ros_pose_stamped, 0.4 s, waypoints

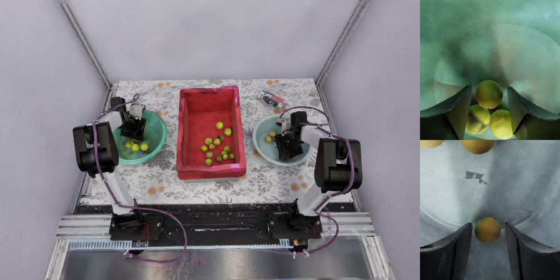R 292 -320 24, 24 7 -97, 21 -98 -1, 45. L 400 364 25, 37 -13 -92, -30 -95 2, 47. Camera -167 17 956, 50 0 -86, -1 -100 -1
right_pose: {position: {x: 0.2919, y: -0.3201, z: 0.0244}, orientation: {x: -0.986, y: -0.106, z: -0.125, w: 0.020}}
right_gripper: {position: 0.0450}
left_pose: {position: {x: 0.3996, y: 0.3642, z: 0.0252}, orientation: {x: 0.968, y: -0.149, z: 0.199, w: 0.039}}
left_gripper: {position: 0.0466}

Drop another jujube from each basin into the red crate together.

right_gripper: {position: 0.0172}
left_pose: {position: {x: 0.4001, y: 0.3644, z: 0.0258}, orientation: {x: 0.967, y: -0.149, z: 0.203, w: 0.036}}
left_gripper: {position: 0.0201}
